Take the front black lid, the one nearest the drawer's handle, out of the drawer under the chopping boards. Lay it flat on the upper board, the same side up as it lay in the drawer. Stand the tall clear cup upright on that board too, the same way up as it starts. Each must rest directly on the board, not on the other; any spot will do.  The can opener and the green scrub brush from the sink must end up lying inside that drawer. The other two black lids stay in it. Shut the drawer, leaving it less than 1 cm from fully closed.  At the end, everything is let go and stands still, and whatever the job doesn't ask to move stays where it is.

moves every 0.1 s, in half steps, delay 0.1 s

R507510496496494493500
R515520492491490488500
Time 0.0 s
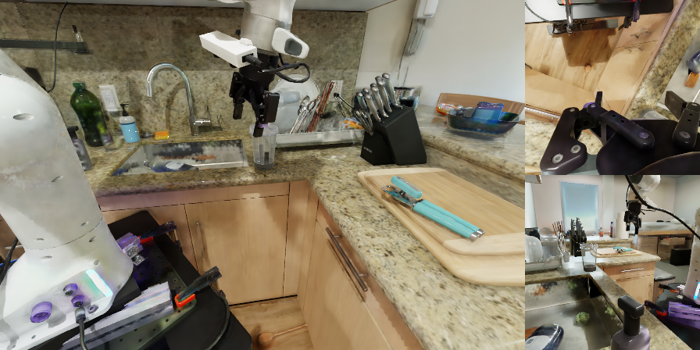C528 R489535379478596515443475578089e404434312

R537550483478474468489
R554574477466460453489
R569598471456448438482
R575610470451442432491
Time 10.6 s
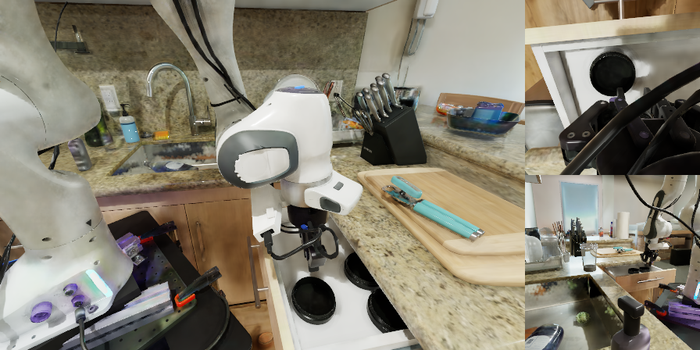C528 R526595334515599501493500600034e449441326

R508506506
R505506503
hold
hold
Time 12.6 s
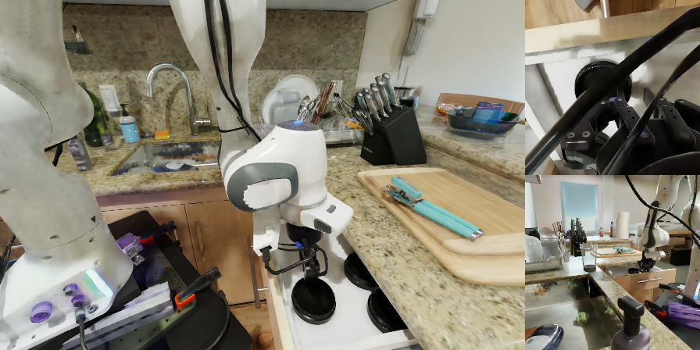C528 R526611338513599500498500600034e463451330

R517544502
R515526503501502494500
R513514503501502494500
R509510502501502494500
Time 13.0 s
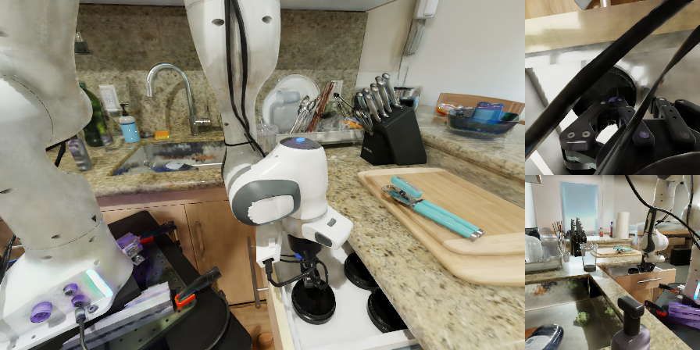C528 R527616338513599500498500600034e468455331

R507510502499502494466
R507512502499502496466
R503512503499502496469
R503510503500500498479
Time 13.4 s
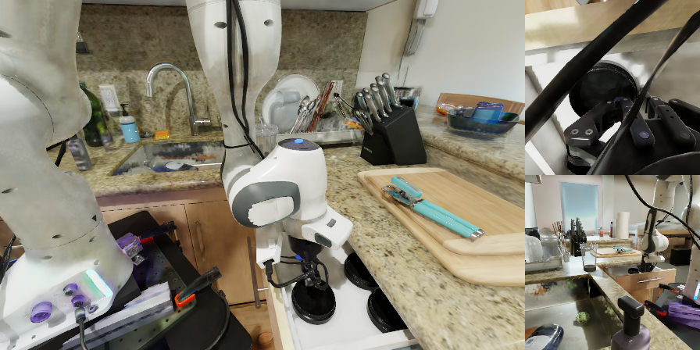C528 R527616338514599500498500600017e468455332

R504506501500500498489
R502506501500500500493
R502506501500500500493
R500506502500500500493
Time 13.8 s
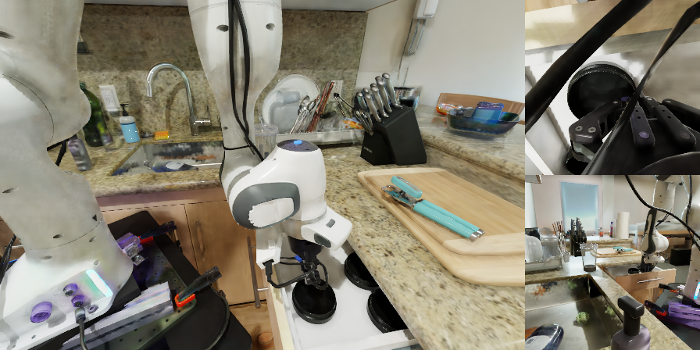C528 R528616338515599500498501600008e469456333

R500484500
R498464500
R499418502
R497374503
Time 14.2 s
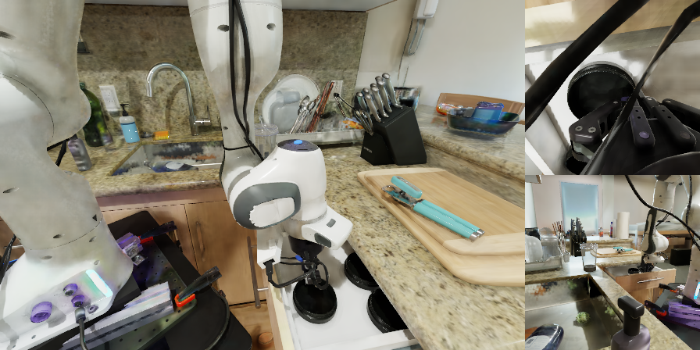C528 R528616338515599500498501600008e468455332

R491324506
R481288505
R469288501
R458302498
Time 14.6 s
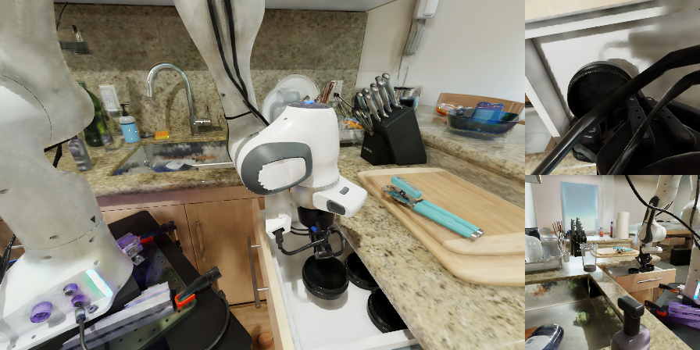C528 R533593341516599500500500600008e452444330

R453350495
R453394493
R456440490
R461472491
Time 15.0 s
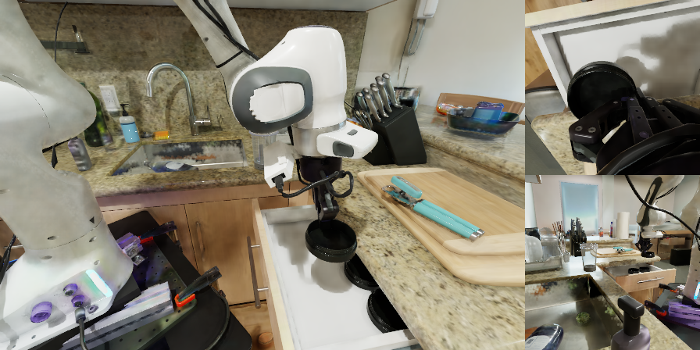C528 R532575342517599499500501600008e435436330

R465488492
R468492493
R472490494
R474490494
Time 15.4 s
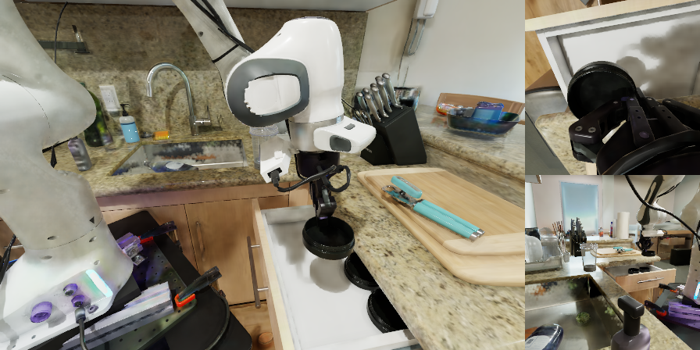C528 R530574342516599499500501600008e432435330

R478488493
R484488494
R489492496
R496496499
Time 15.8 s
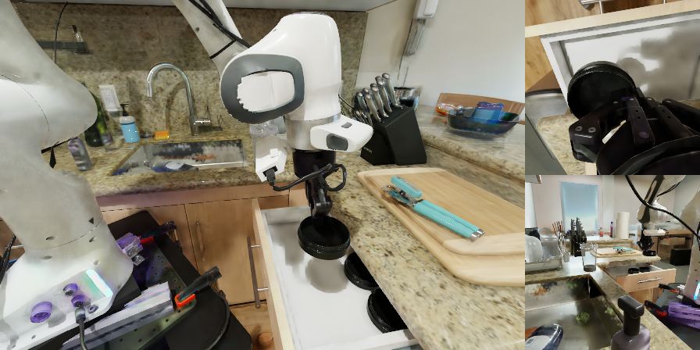C528 R528573341515599500499500600008e429434330

hold
hold
R504504501
R504504501
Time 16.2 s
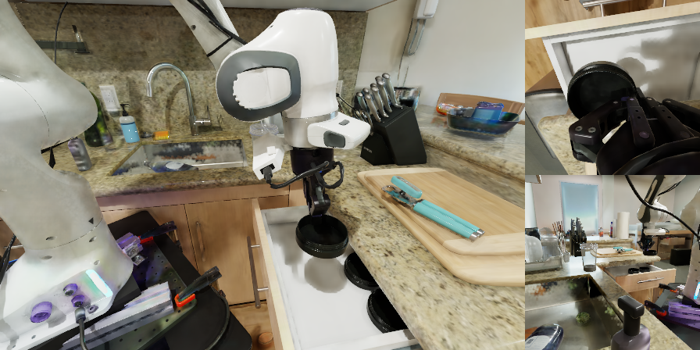C528 R527572341515599500498501600008e428434330

R504504501
R504504501
R504504501
R504504501
R504504501
R504502501
R504502501
R506500501
R506498501
R506498501
R504500501
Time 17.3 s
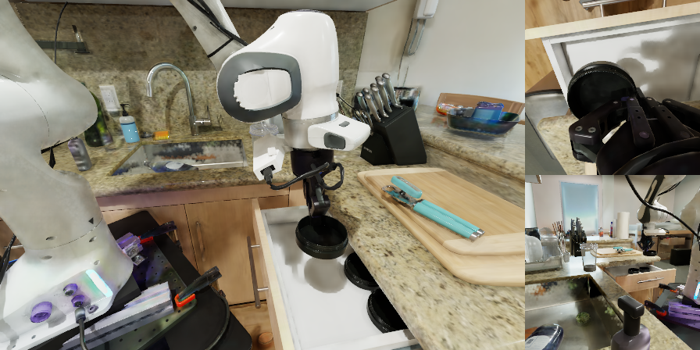C528 R527572341515599500498501600008e428434330

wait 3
R513488509
R524476521500498500493
R553448549500492500493
R574424577500488502493
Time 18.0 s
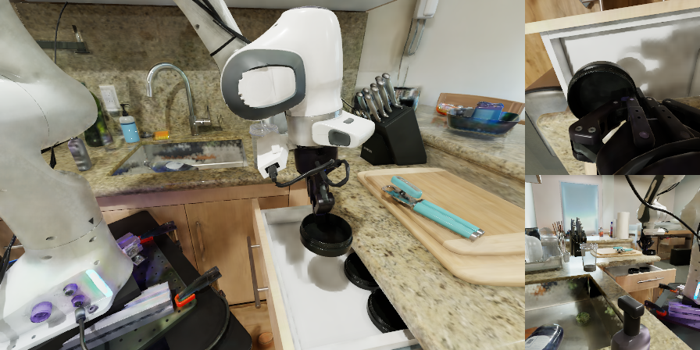C528 R530571342516599500498500600008e429434330

R597410602500484502493
R610406617500482502493
R621424625499482504493
R629442627499482504493
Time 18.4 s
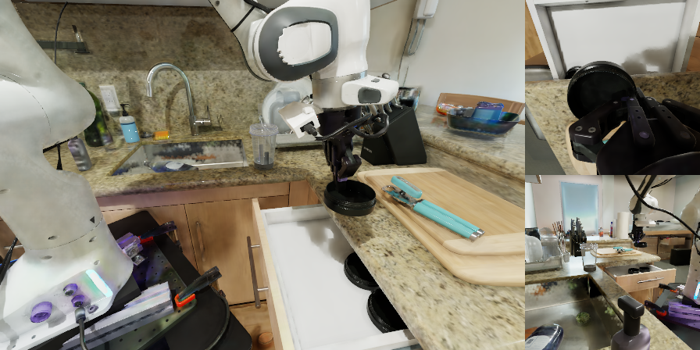C528 R545555357517598502488500599008e434436332

R638472629497482505493
R644492630497484505493
R649508633497484505493
R653514634497484505493
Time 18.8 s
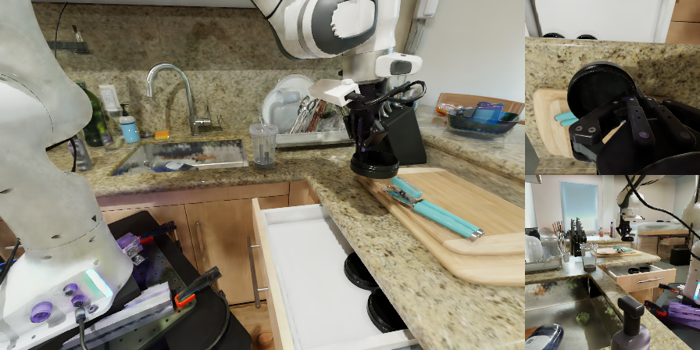C528 R561550374517599505479499598008e446441335

R656514635495484503493
R658510637495484503493
R653516630494486501493
R649524625496484501493
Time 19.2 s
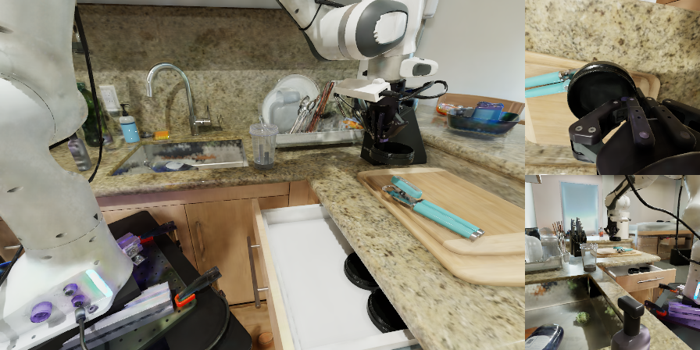C528 R580551393514599506470498596008e465455342

R630552596495488497493
R617568575496492493493
R591572546498496490493
R554588526495496495493
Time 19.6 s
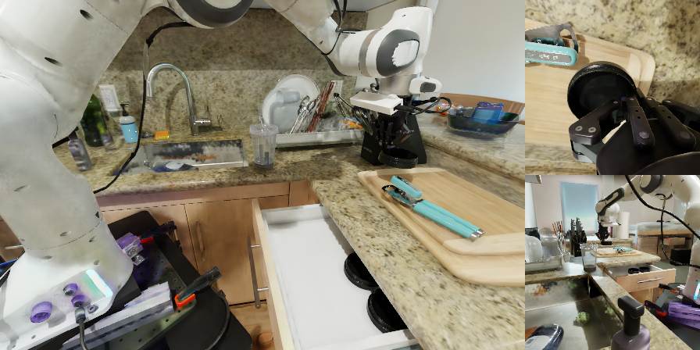C528 R596563407512599507466497594008e480476350

R530580513495496495493
R521562511495496495493
R517538510494496493493
R515524511494496493493
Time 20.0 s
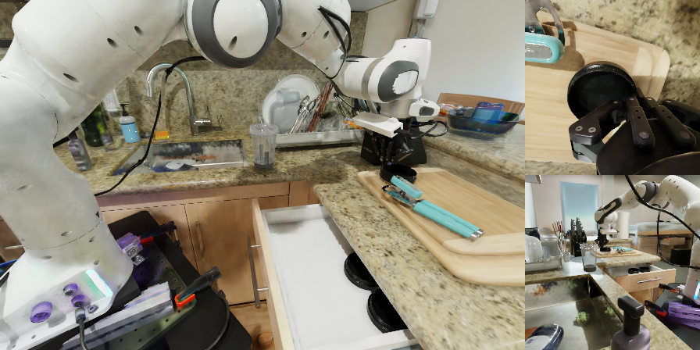C528 R598576407511599507466497594008e484485352

R513508509494496493493
R509504510494496493493
R508502508494496493522
R506502509495496495522
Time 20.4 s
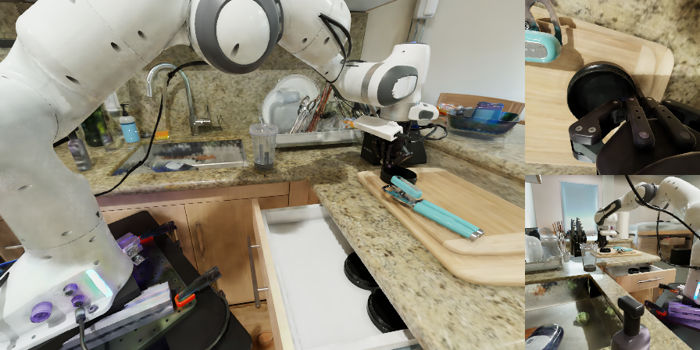C528 R599577408512599507466497594008e485487353

R506502509495496495521
R506500509495496495512
R508480508495496495500
R506462509495496495500
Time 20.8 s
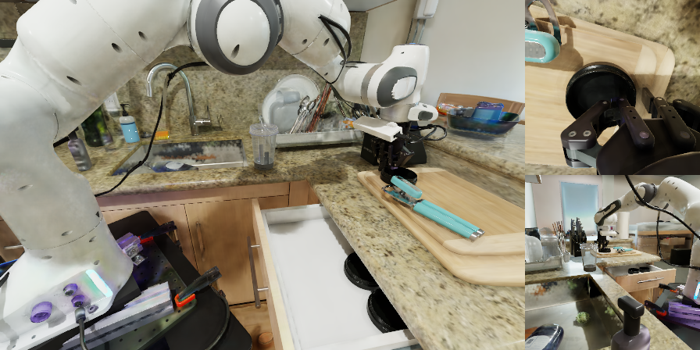C528 R599577408512599506466498594030e484487353

R505428503
R501400494
R493402469494480501505
R488414451493460504505
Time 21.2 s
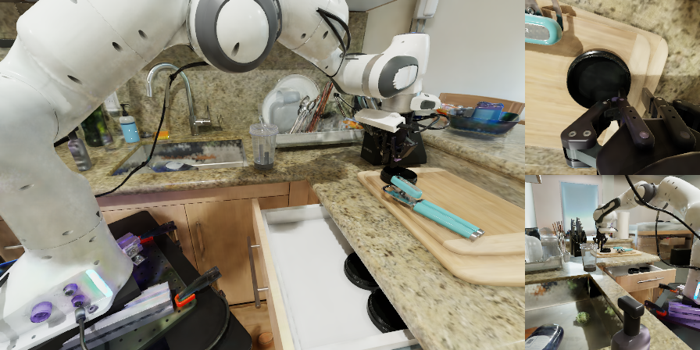C528 R601569409515599507464499593031e484486353

R484446424491434506512
R481472402490414509508
R477490388490402509514
R472496383488396509508
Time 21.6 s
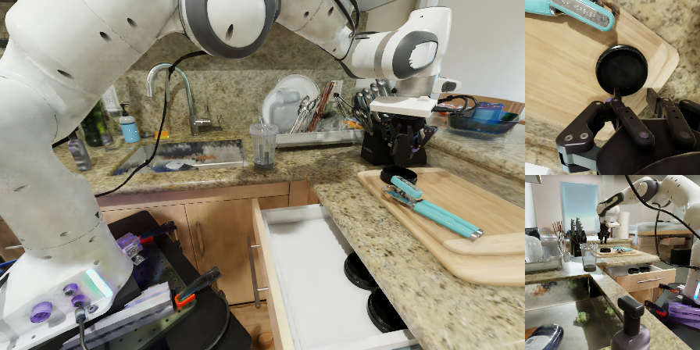C528 R604561397513599507432504573045e484482348

R467494387488394509514
R463490390488392509508
R462488394488392509514
R462488394488390509508
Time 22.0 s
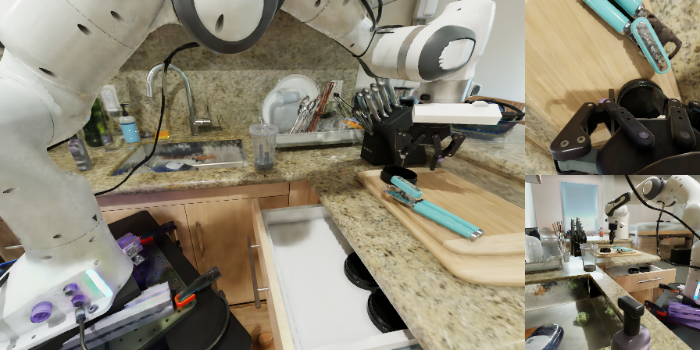C528 R604562379507600506404505528061e485480339

R463488398488394509514
R466488401489396507507
R468488417491410506510
R467488432491422506500
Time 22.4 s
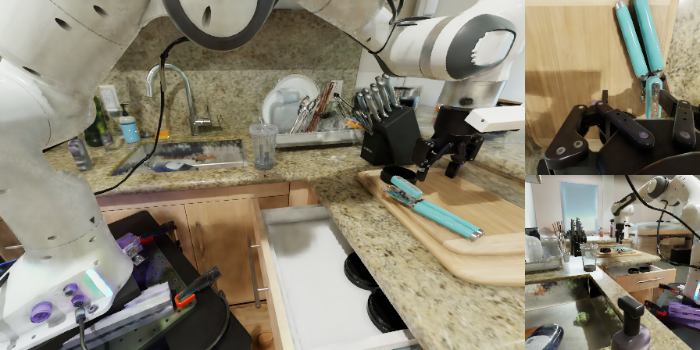C528 R603563363503600503403504477075e485479333

R466486455493442506506
R468486471495458505500
R468486487495474505500
R468486495497486505500
